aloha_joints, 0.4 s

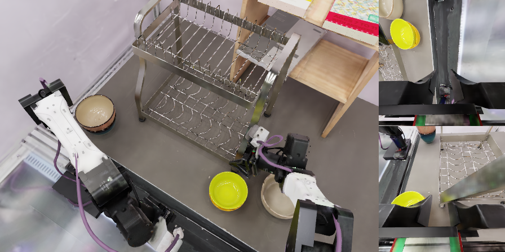R joints 20 88 41 2 -64 -42, 256 -62 109, -2 95 -31, 100 1 -3, 42. L joints -109 79 64 -51 -23 -8, -33 14 160, 23 -49 -84, -96 2 -28, 35. Camera -165 -161 984, 43 27 -86, 53 -85 0
[-1.904, 1.378, 1.125, -0.890, -0.400, -0.140, 0.42, 0.342, 1.544, 0.707, 0.039, -1.112, -0.729, 0.49]

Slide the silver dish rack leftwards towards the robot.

[-1.903, 1.408, 1.129, -0.877, -0.403, -0.161, 0.43, 0.345, 1.544, 0.710, 0.058, -1.101, -0.721, 0.00]
